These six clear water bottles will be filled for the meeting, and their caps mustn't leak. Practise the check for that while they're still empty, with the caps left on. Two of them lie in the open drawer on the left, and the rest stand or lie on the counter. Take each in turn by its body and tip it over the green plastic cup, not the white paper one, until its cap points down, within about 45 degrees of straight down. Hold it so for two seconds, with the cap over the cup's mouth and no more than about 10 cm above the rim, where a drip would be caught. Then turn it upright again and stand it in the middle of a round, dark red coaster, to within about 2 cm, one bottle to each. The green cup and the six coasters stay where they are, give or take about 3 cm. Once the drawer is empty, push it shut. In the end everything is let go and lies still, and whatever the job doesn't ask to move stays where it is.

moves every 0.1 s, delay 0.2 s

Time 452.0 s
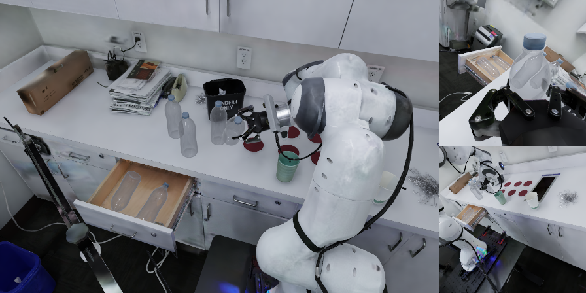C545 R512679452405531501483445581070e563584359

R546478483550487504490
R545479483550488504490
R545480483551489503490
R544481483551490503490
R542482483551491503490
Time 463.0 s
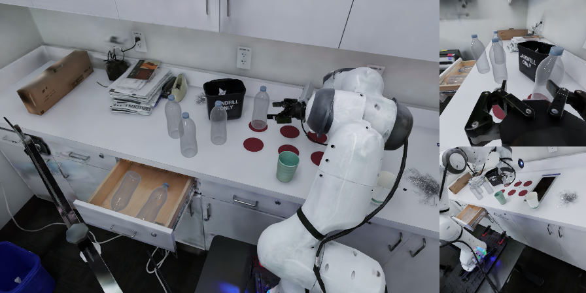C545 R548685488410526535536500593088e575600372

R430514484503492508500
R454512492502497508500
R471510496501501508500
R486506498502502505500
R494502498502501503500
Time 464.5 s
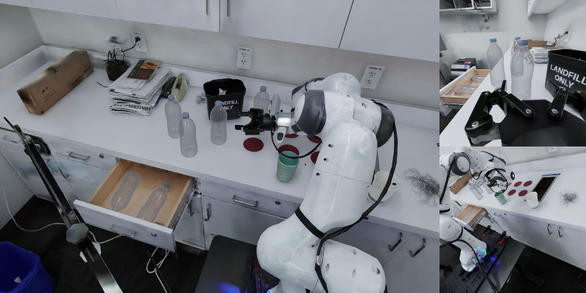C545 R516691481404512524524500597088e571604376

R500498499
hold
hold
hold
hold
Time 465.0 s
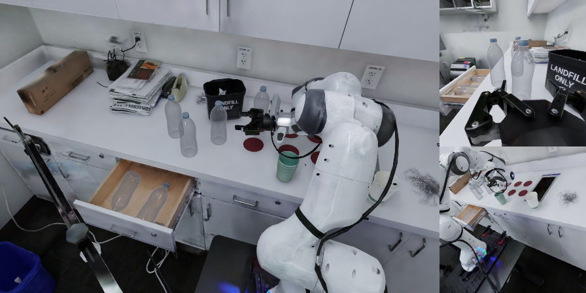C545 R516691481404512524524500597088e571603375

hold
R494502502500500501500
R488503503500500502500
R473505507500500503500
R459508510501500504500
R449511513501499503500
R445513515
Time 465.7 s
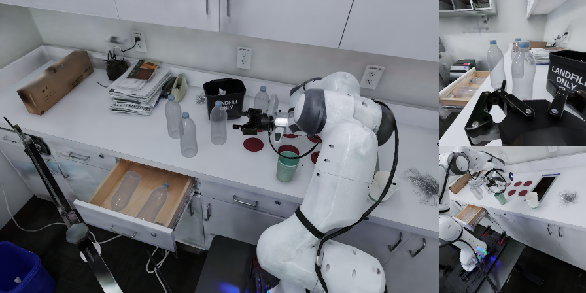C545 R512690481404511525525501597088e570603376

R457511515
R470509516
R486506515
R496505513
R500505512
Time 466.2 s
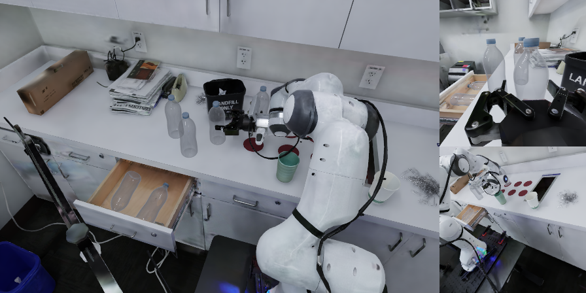C545 R495693483403510524524501597088e565605378

R500504511
R500504511
R500504510
R499504509501500501460
R497503506501500501460
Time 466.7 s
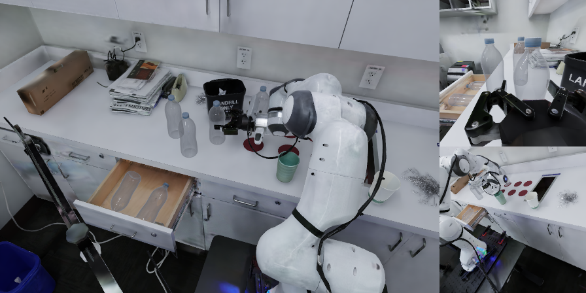C545 R495693484403510524524501597088e564606379

R496502503501499501460
R496500501501499501460
R497494499501499500460
R498488498500499500460
R504474495502499500460
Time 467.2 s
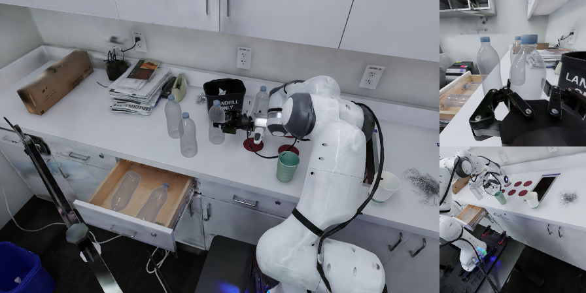C545 R495694487403508525525500597069e565609381

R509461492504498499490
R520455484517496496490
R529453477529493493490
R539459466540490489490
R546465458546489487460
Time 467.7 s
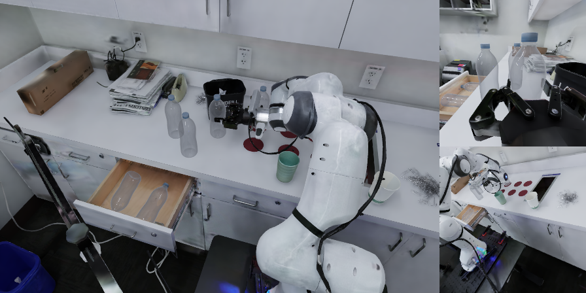C545 R497686488403507525524490597065e565606379

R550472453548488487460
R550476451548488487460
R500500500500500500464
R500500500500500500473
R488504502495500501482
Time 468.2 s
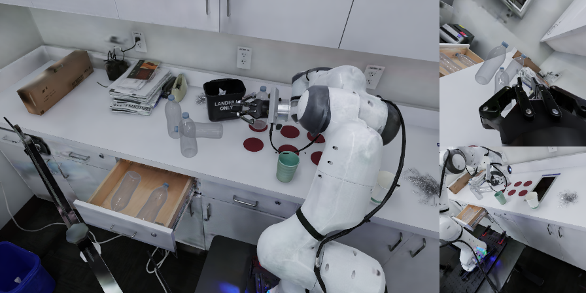C545 R514675482402508519510437577022e571599372

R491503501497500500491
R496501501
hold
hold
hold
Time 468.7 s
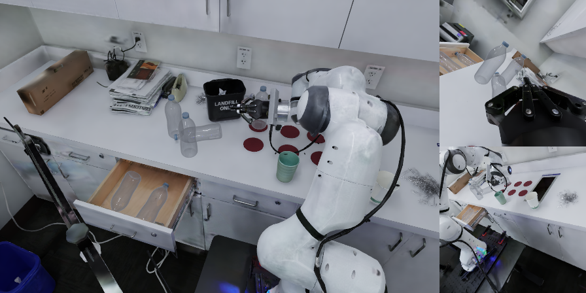C545 R512676482402507519510437577000e571599373

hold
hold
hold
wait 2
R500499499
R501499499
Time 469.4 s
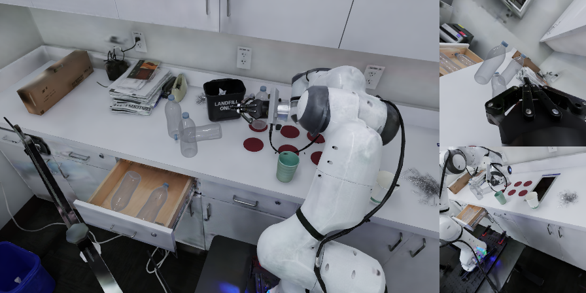C545 R512676482402508520511438578000e570599373

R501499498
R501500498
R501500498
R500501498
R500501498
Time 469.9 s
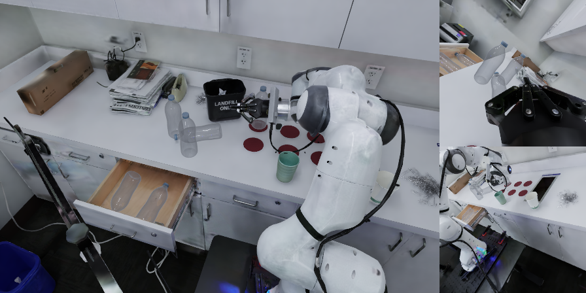C545 R512675482402508520511438578000e570599372

R500501498
R496503496497499501540
R493505494495498501540
R484510489489497502540
R477515485485495503540
R465523478478493504540
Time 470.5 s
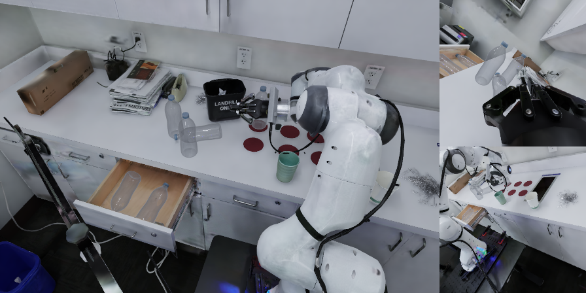C545 R511676482402508519511441580015e570599373

R457529473472491504540
R452534470468490505540
R451535469467490505540
R457530473470491505534
R464525476474492504525
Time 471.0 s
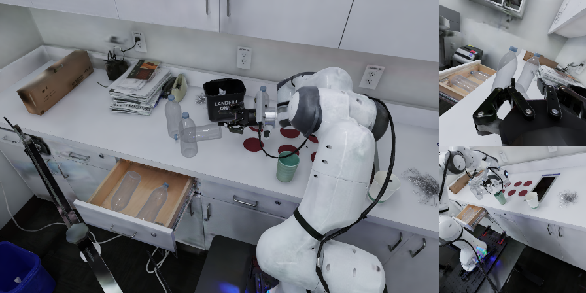C545 R497684473401509509506470595058e566601375

R475517483481494504517
R483511488486495503508
R492505493492496503500
R497502496496497502500
R499500498498497502500
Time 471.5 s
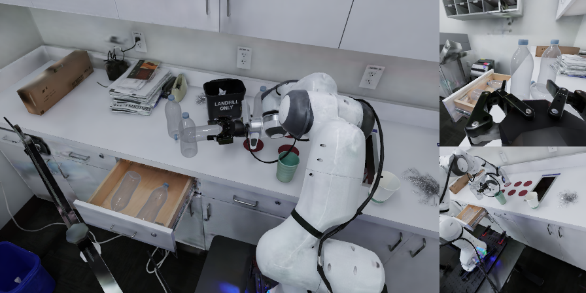C545 R485692466400507501501498600087e562605379

R499500498499497502500
R499500498500497502500
R499500498500497502500
R500499499500498503500
R501499501500499503500
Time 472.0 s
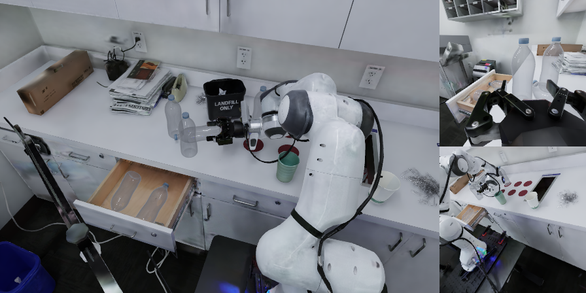C545 R484693465400507500500501600087e562605379

R502499503
R501499503
hold
hold
hold
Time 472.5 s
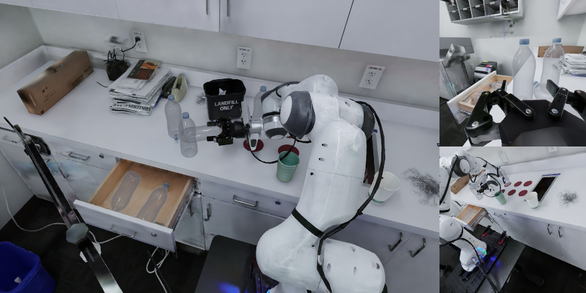C545 R485693465400505499499501600087e563607380

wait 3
R494501499
R489501499
R472503499
R458504500500500498500
R448506501
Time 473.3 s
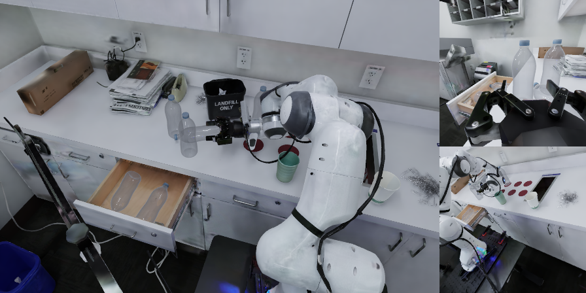C545 R483692465400504498498500600087e563607380

R443507503
R455506504500502499500
R468506506
R485505508499504500500
R495505509499504500500
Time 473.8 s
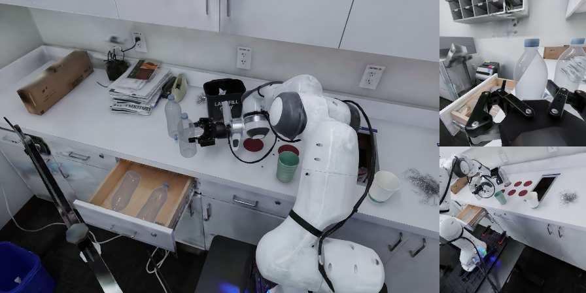C545 R465692463400505494494500600087e557608381

R499504509499504500500
R500504508500504500500
R499503508500504500500
R499503507500504500500
R498503506500503499460
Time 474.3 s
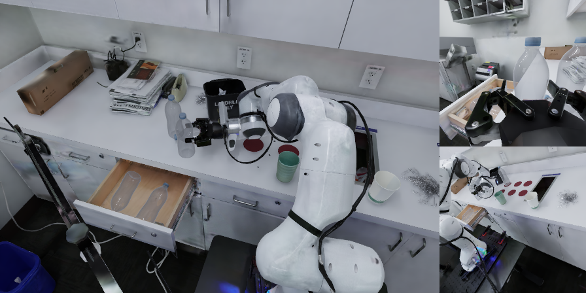C545 R463693463400505495495500600087e555609382

R497502503500502499460
R497501501500501500460
R496501500501501500460
R497495499501500500460
R497489499501500499460
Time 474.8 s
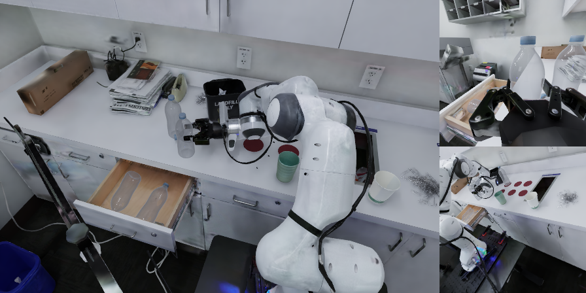C545 R463693465400505498498501600070e555609382

R505475495502499500460
R512462491
R530451482514496500490
R546445471525493500490
R561451465538490500490
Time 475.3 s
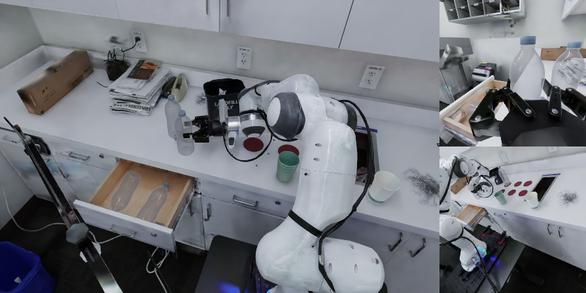C545 R463689466400504498498499600069e556607380

R569460462547490499490
R572470464551490499490
R571477465553491499490
R569481466554491499490
R568483468554491500490
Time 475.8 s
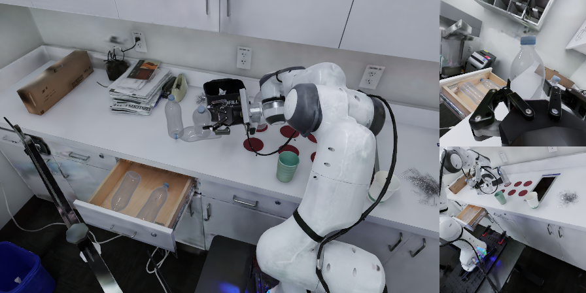C545 R484673461401507492490451586069e563596372

R568484468554491499490
R569485469554491499490
R569486469555492499490
R569487470555492499490
R567488469554492500490
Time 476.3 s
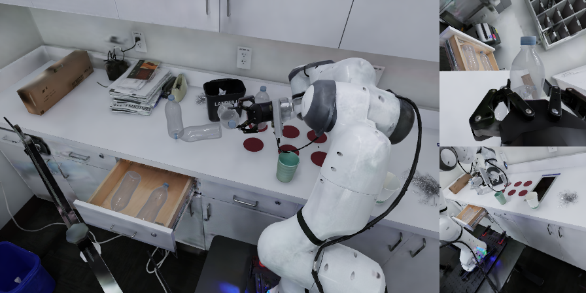C545 R511669456401514492484408535069e570590364

R566490469554492501490
R563492469554494504490
R561494469554496506490
R557496469553497507490
R554497469551499507490
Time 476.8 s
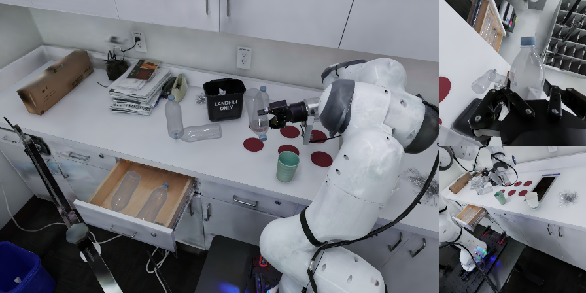C545 R537666451402517498484407468069e577587357

R545497472545499506490
R538498475539500505490
R525498480530499504490
R516498483522499503490
R506497486514498503490
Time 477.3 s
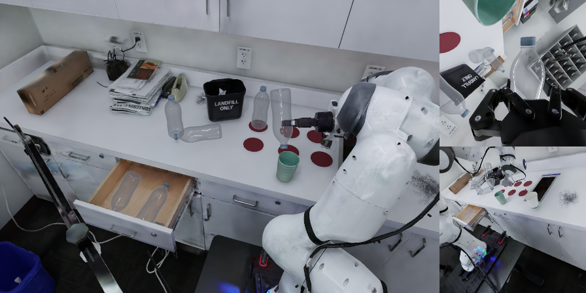C545 R556666445401510508487438423069e584588353

R501496487509498502490
R499495488506498502490
R499495489505498501490
R500495489504498501490
R500495489504498501490
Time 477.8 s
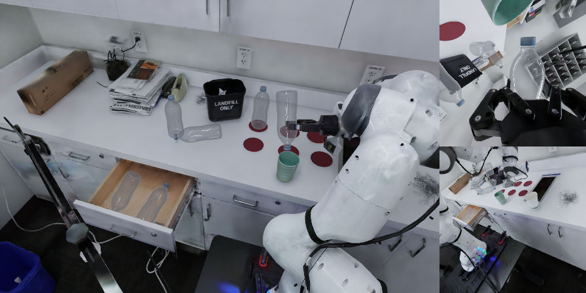C545 R559666443401508510488448416069e587589352

R500496490503498501490
R500498492
R500499494
R500499496
R500499497
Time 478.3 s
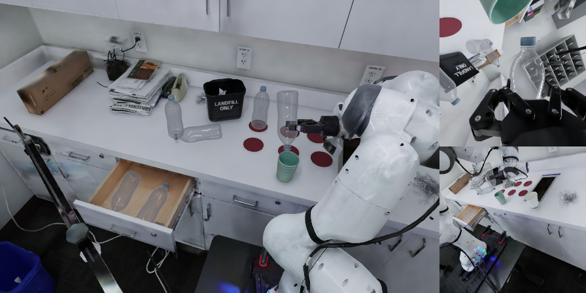C545 R559665442401505509490450414069e587589352

R500499498
hold
hold
hold
hold
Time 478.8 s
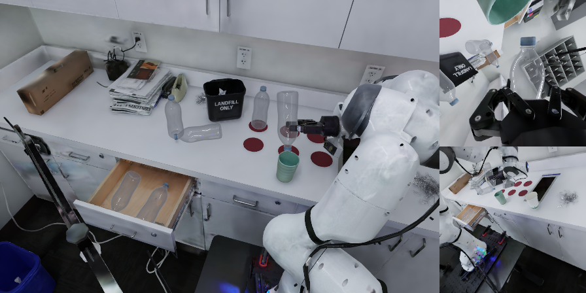C545 R559665441400506508490451413069e586588352

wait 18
R501501504497502501490
R502501507493503502490
R504502513486505504490
R506502520480507506490
R510503530470510510490
R513504539462513513490
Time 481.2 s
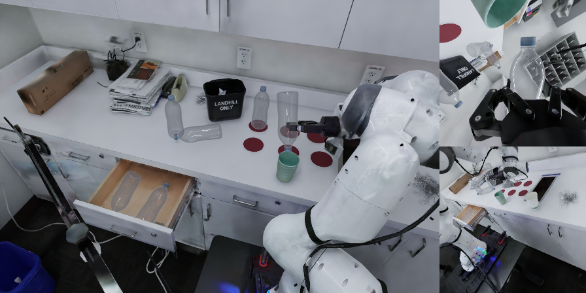C545 R560666441401506510489444418069e587588352

R516506546456513515490
R518507549453513517490
R518508551451512518490
R517508551451511519490
R517509552451511520490
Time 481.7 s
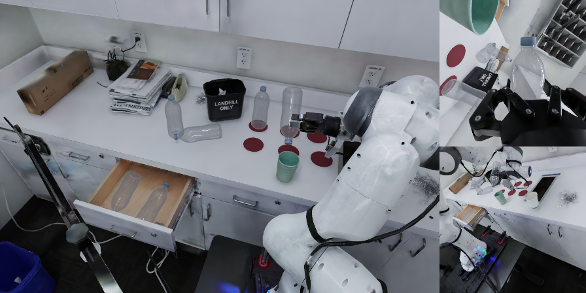C545 R565668453403499525490410458069e589592355

R517509552451510521490
R517509551451510522490
R517510551451510523490
R517511550451510524490
R517511550451510525490
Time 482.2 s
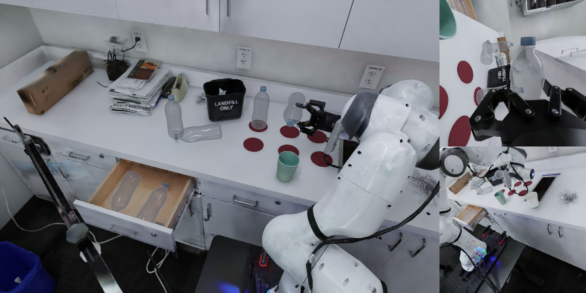C545 R572671470409496541513403519069e591598359

R516512549451510526490
R516513548452510526490
R515516546453510527490
R515518544453510528490
R513520540457510527490
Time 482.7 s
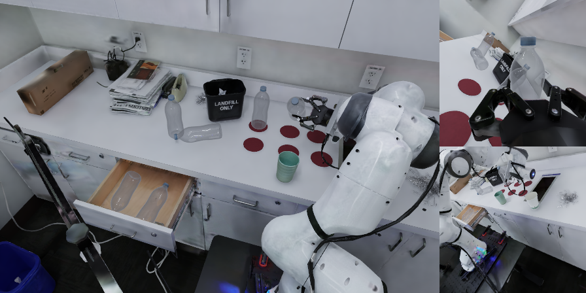C545 R578675485417499555544440566070e591602364

R511522536461509526490
R508527529472507520490
R506531524481505515490
R504531518489503509490
R503529515494502506490
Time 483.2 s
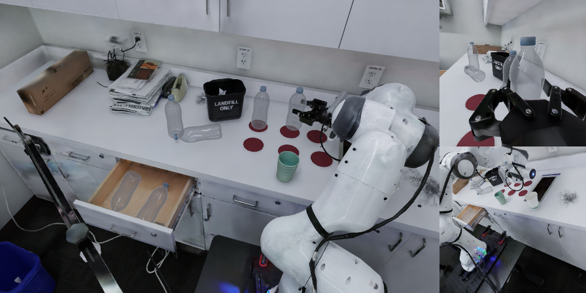C545 R583683495423505563563491577070e591606368

R501523512497501504490
R500517511498501503490
R500510511498501502490
R499505510
R499502510
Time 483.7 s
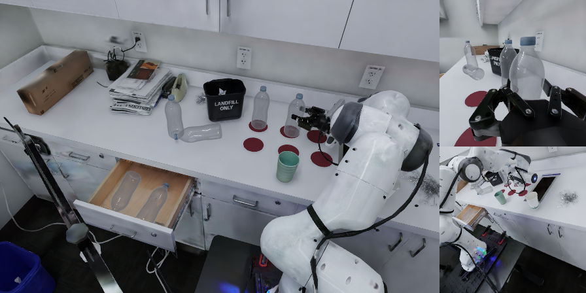C545 R584692497424505564564499577070e593612370

R499502509
R499503509
R499503508
R498503507
R499502505
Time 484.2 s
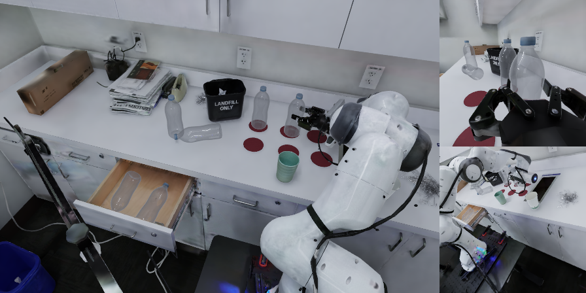C545 R584693498424505565565499576070e593613371

R500502503
R500502501
R501502500
R501502499
R501502499
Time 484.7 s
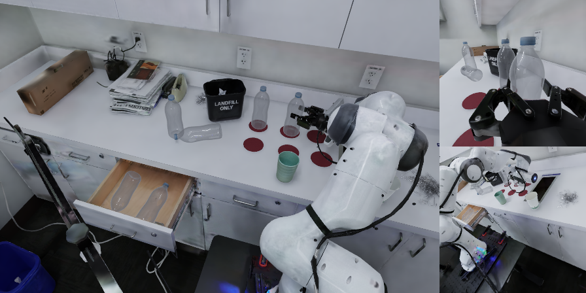C545 R583693499424505565565501576070e592614372

R501502499501500500518
R502502498501500500518
R502502498501500500518
R501501498501500500513
R503496496
R506493493
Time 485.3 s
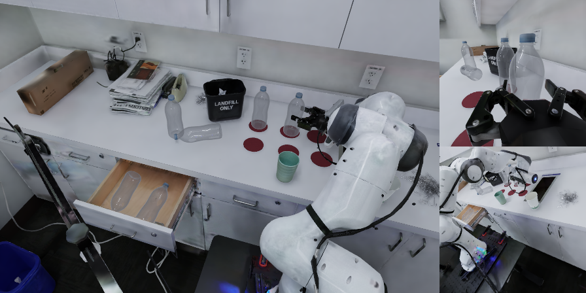C545 R584694499424505565565502576085e592615372

R517489483
R527486474
R536475459502499499500
R540465446502499498500
R506457437505492493500
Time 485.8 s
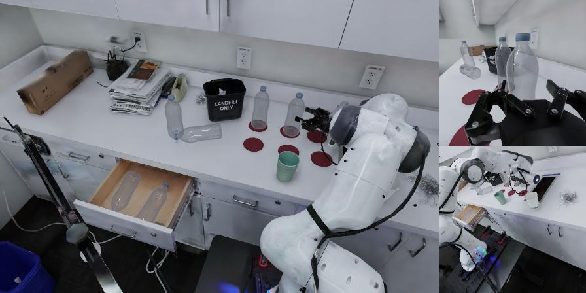C545 R590694497425505566566501575088e594614371

R468453431508485490500
R429460440508480489500
R405469451507479490500
R394481465503480492500
R391490474500481493500
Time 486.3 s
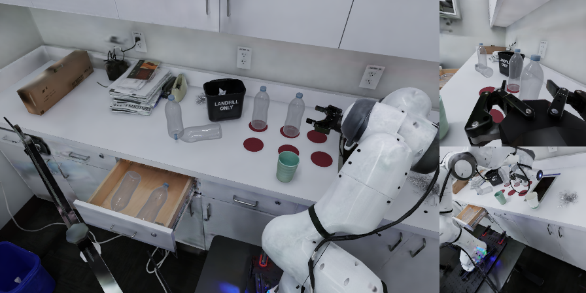C545 R590681481418505557557490582088e594605364

R394498483498483494500
R399503490497486493500
R404507494496488493500
R407508496496489493500
R408509498495492495500
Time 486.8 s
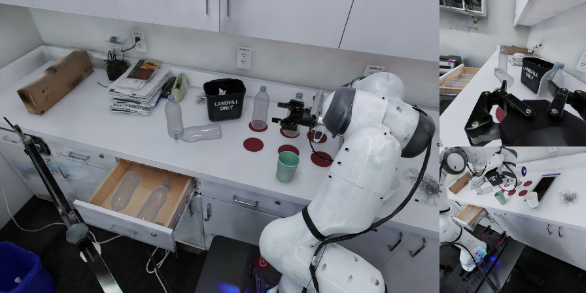C545 R550679480408508538537486592088e582597366

R409510500494494497500
R410512502493497500500
R411514504493499502500
R411516505493501503500
R411517507492502503500
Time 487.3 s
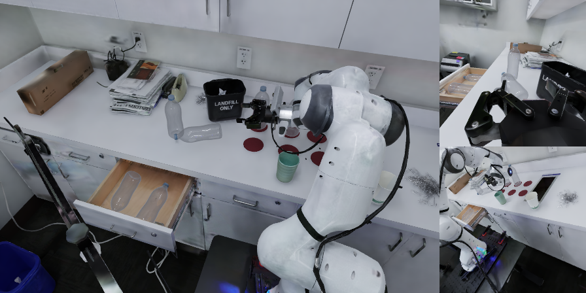C545 R514683483405513528527488596088e570598371

R415515510493503503500
R419513513494504503500
R432510514495504502500
R442509514495504502500
R460505512496504501500
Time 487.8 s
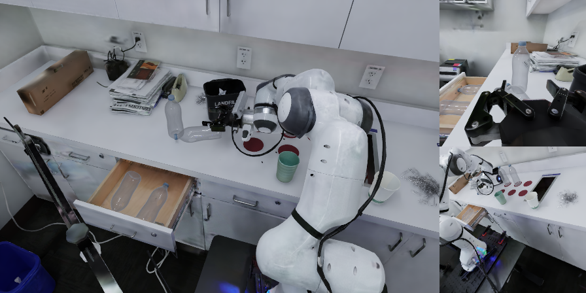C545 R480689486405512530529496595088e560603378

R473502509497503501500
R486499507498502501500
R494497504
R498496503
R498496501
